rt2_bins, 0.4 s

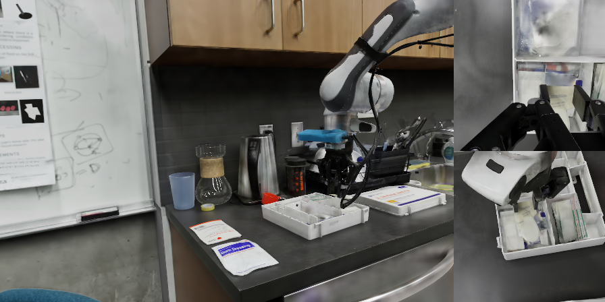R 492 65 85, -1 11 -99, 100 9 0, 33. Camera -125 646 317, 92 -38 -12, -39 -92 -6

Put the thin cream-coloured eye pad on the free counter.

0 128 128 128 128 128 128 255
